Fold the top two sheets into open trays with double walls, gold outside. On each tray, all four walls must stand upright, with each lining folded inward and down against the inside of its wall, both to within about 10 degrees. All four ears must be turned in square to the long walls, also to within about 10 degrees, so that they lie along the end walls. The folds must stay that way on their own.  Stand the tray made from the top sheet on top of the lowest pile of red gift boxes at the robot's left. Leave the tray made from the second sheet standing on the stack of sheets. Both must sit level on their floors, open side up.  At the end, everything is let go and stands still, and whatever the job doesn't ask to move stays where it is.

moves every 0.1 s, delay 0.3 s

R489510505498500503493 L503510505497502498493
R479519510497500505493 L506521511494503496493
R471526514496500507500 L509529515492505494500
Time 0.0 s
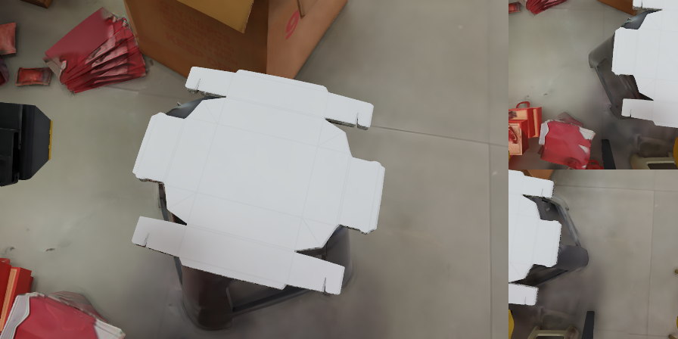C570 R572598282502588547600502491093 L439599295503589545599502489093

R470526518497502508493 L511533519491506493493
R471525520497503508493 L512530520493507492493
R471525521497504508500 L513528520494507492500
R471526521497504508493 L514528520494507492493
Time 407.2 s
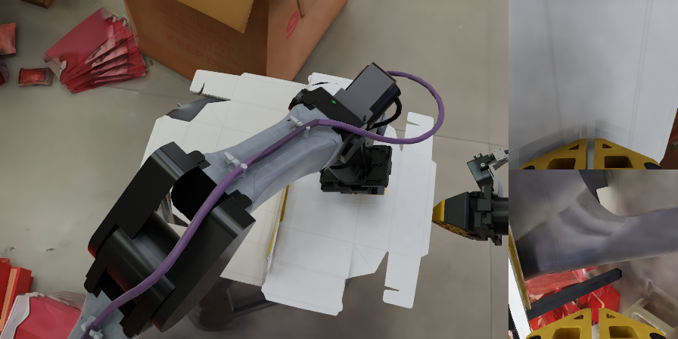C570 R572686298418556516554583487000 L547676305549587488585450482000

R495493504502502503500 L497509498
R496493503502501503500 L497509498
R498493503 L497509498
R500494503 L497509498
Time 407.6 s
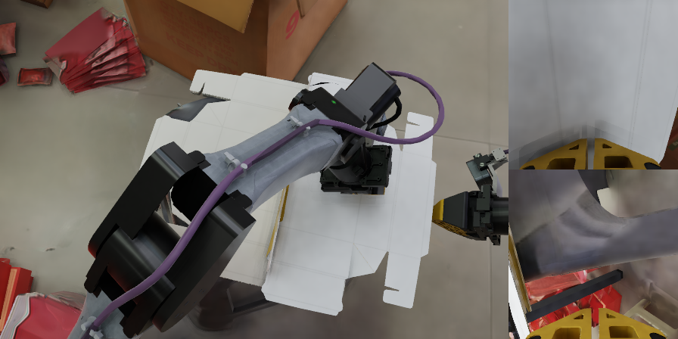C570 R571686298418555517553584486000 L547676305549587488585450482000

R500495502 L497509498
R500496501 L497509498
R500497500 L497509498
L497509498
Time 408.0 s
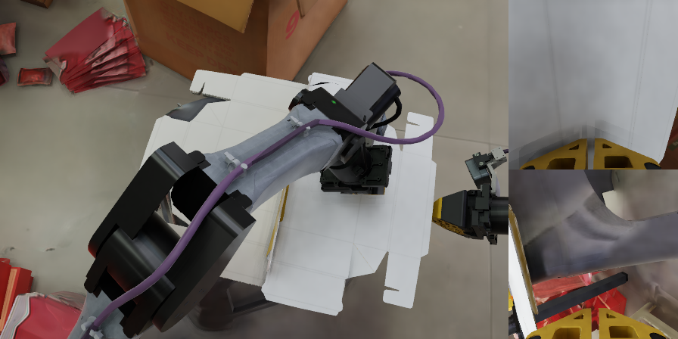C570 R571685299417553518551585487000 L547676305549587488585450482000

L497509498
R489499501 L497509498
R478498503 L497509498
R482490503 L497509498
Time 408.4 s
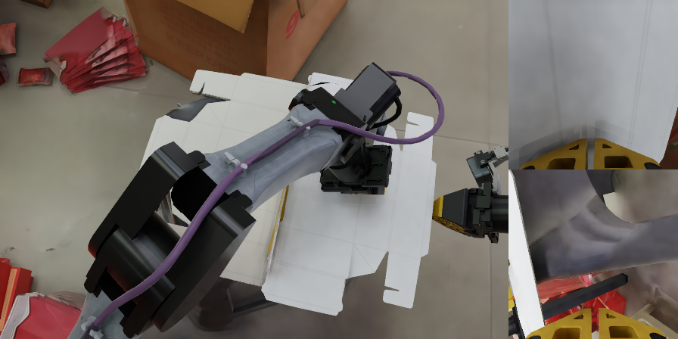C570 R571685299417553519552585488000 L547676305549587488585450482000

R490482502 L496509497
R491478501 L496510497
R491476499497500503500 L495509496498501503500
R489476499496501503500 L495509496498501503500
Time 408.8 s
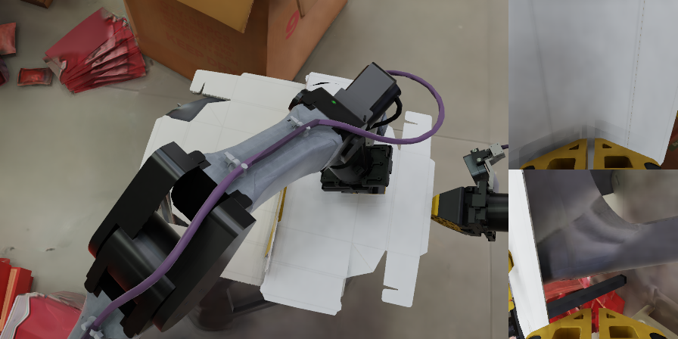C570 R569682300419555519554584490000 L547676305549586489584450482000

R489475499496501503500 L495509496498501503500
R487476500496502503500 L495509496498500503500
R484477500496502503500 L495509496498500503500
R480482500496502503500 L495509496498501503500
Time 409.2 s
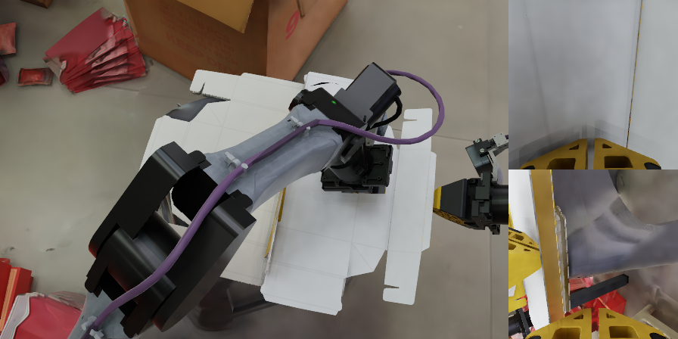C570 R567675301418555518554584491000 L547676305549586489584450482000

R477486500496502503500 L495509496498501503500
R483492500496502503500 L495509496499501503500
R486497502497503502500 L495510496499500503500
R488501504498503501500 L495509496499500503500
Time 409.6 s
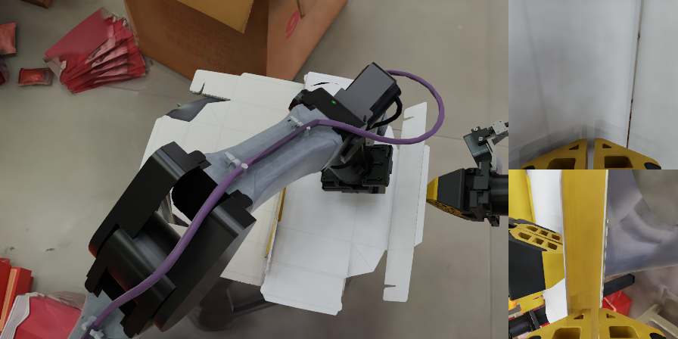C570 R562668301418554518554584491000 L547676305549586489584449482000

R488502504 L495509496498501503500
R491502505 L495509496498501503500
R493504506 L495509496498501503500
R494505506 L495509496498500503500
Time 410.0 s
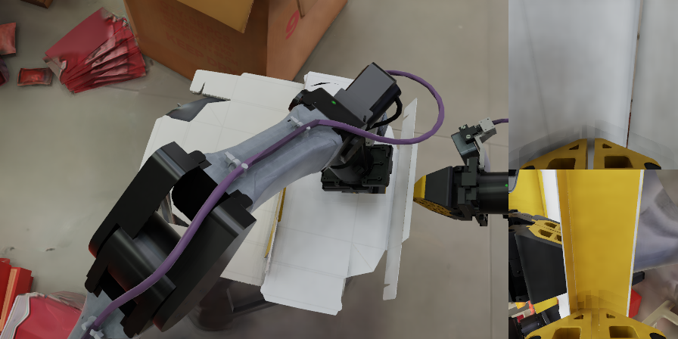C570 R557666301417554516552584487000 L547676305549586489584449482000

R492506506 L494509496498500503500
R492506506 L495509496498500503500
R493505506 L495509496498501503500
R496504506 L495509496498501503500
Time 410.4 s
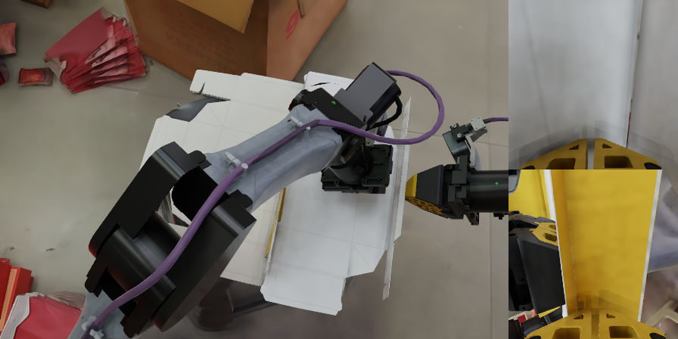C570 R554666301417554516552584486000 L547676305549586489584449482000

R499504506 L494509496498501503500
R500504505 L494509496498500503500
R501503505 L494509496498500503500
R500503504 L494509496499500503500
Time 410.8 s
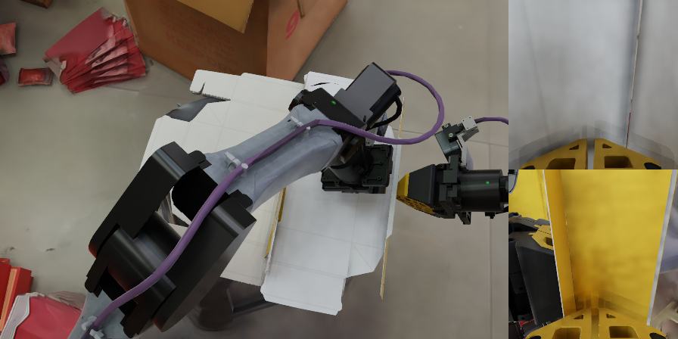C570 R552667302417554516552584486000 L547676305549586489584449482000

R500503504 L494510496499501503500
R500503504 L494510496498501503500
R501502503 L494509496498501503500
R501502502 L494509496498500504500
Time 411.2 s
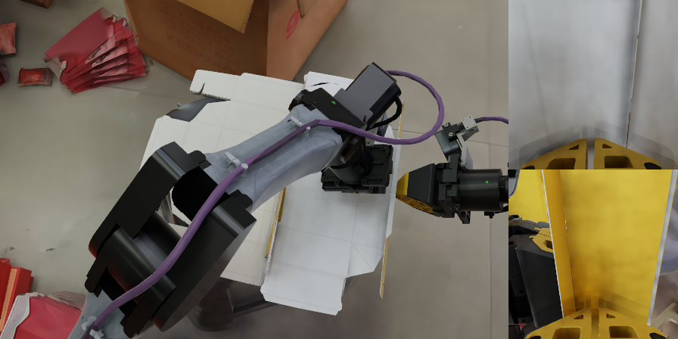C570 R552667302417554517552584486000 L547676305550586489584449482000

L494509496498500504500
L494509496498500504500
L494509496498501503500
L494509496498501503500
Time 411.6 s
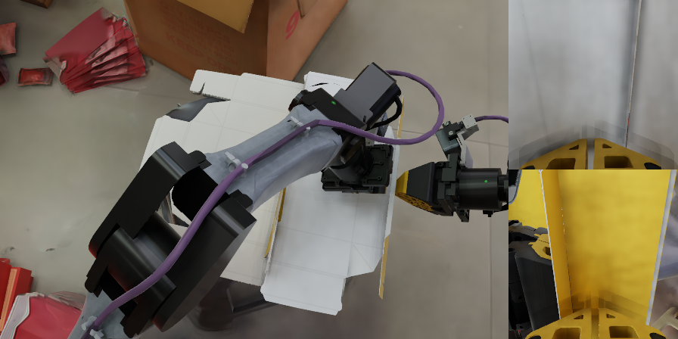C570 R553667303418554519552584487000 L547676305550586489584449482000

R502501500499499501514 L492494496498501503500
R505501501499499501506 L489480497498500504500
R507501502 L487468497498500504500
R512501505499498501506 L474468501500500511500
R516502507498498501511 L461470504502500518500
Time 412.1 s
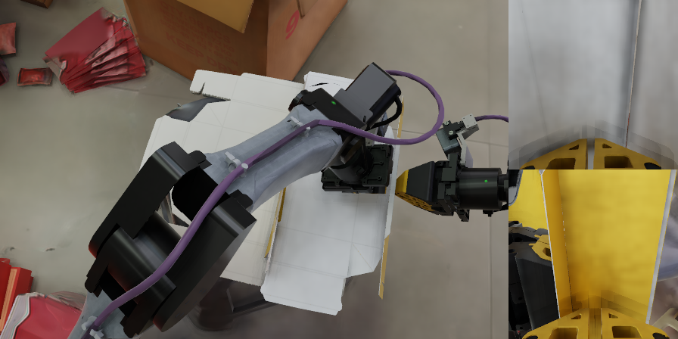C570 R553667303418554519552584488008 L547676305550586489584449482000

R520504508497499501523 L453471508505501523500
R522505507496499501517 L448472509506501525500
R520506507496499501527 L444472511507501526500
R517507508495498501518 L442474511506501527500
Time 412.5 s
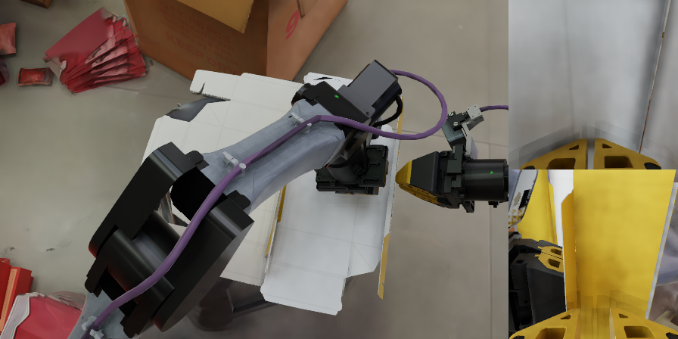C570 R556666307418554519553584491021 L541675305537592488591462483000

R511508508495498501526 L455481508505502520500
R506509509495499501517 L470488506503502513500
R502510509494499501524 L480494502502503507500
R499510510494499501515 L485498499500503504500
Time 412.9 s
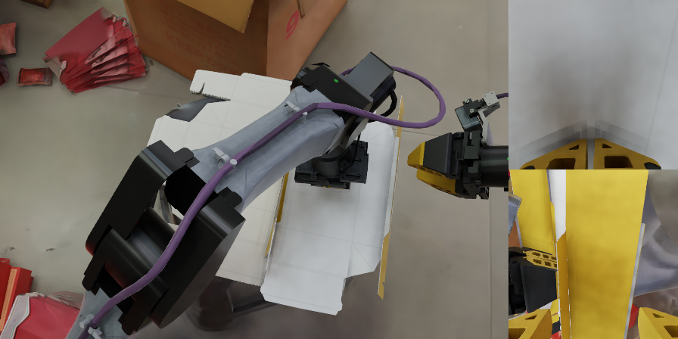C570 R561665312417553520552585492055 L529674308515599494597484482000

R497511511494500501518 L487502498499502503500
R492512509493500501511 L490502500500502502500
R489512508494500501508 L489504499499502503500
R489513509495500501500 L489506499499502503500
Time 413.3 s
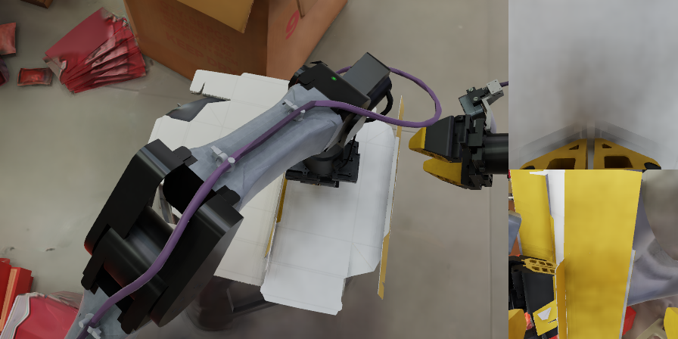C570 R562666317418553520553585493083 L527675309511599496598489481000

R488513509496500501500 L489506499499502503500
R487512509497501501500 L489506499499502503500
R489511508 L489506499499502503500
R490511506 L489506499499502503500
